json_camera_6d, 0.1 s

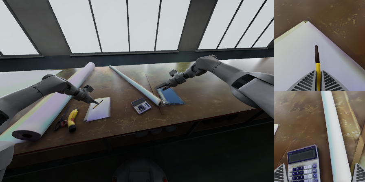R 223 -18 769, -60 41 69, 78 8 63, 119. L -386 123 771, 23 47 85, 87 29 -40, 7. Base. Camera 639, 0 -81 -59
{"right": {"position": [0.223, -0.018, 0.769], "rotation": [-0.201, -0.906, 0.372, 0.776, 0.084, 0.625], "gripper": 0.119}, "left": {"position": [-0.386, 0.123, 0.771], "rotation": [0.433, -0.834, 0.342, 0.871, 0.290, -0.395], "gripper": 0.007}, "base": [0.000, 0.000, 0.000]}

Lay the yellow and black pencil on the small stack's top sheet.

{"right": {"position": [0.223, -0.018, 0.769], "rotation": [-0.201, -0.906, 0.372, 0.776, 0.084, 0.625], "gripper": 0.119}, "left": {"position": [-0.385, 0.127, 0.776], "rotation": [0.435, -0.835, 0.338, 0.871, 0.294, -0.394], "gripper": 0.001}, "base": [0.000, 0.000, 0.000]}
